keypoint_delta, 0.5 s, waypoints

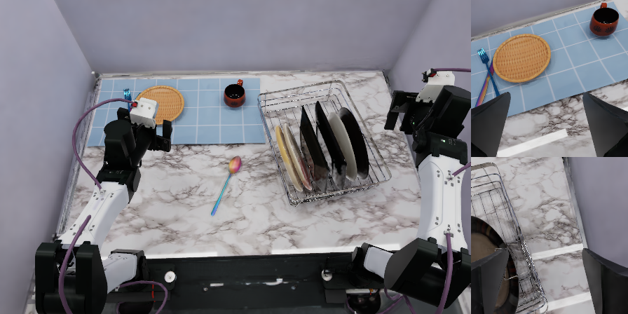R 456 677 526, 18 43 88, 98 -9 -16, 85. L -223 748 542, 21 23 95, 97 10 -24, 86. Camera 953, 1 86 50, 100 -1 0

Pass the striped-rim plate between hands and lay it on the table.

R498493483484518473430530512
